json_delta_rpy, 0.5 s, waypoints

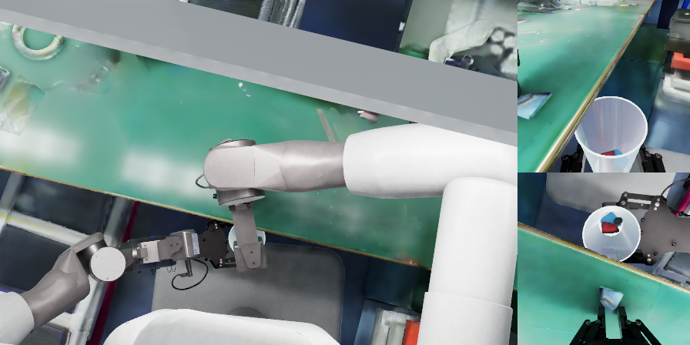R 286 29 10, 4 1 -100, -25 97 0, 15. L 200 10 -70, 23 -92 -31, -97 -25 1, 56. Camera 151 -20 1113, 15 2 -99, 10 -99 0

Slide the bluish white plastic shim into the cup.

{"right": {"position": {"x": -24.6, "y": -7.3, "z": 0.0}, "rotation": {"roll": -0.2, "pitch": 0.1, "yaw": 0.1}, "grip": 0.22}, "left": {"rotation": {"roll": 0.0, "pitch": -0.1, "yaw": -0.1}, "grip": 0.62}}
